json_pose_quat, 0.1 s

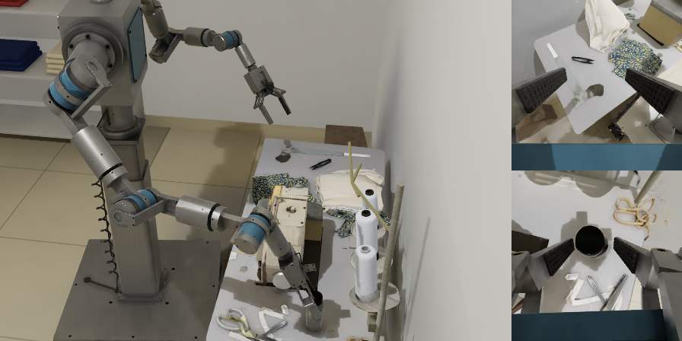R 616 -577 81, 42 5 -91, 12 -99 0, 68. L 537 281 170, 50 -45 -74, -68 -74 -1, 93. Base. Camera 470 -1746 1335, -1 82 -57, 100 2 0
{"right": {"position": [0.616, -0.577, 0.081], "rotation": [0.014, -0.975, -0.059, -0.215], "gripper": 0.068}, "left": {"position": [0.537, 0.281, 0.170], "rotation": [0.127, 0.869, -0.340, 0.337], "gripper": 0.093}, "base": [0.000, 0.000, 0.000]}

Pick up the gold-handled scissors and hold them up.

{"right": {"position": [0.615, -0.573, 0.089], "rotation": [0.015, -0.974, -0.062, -0.217], "gripper": 0.070}}
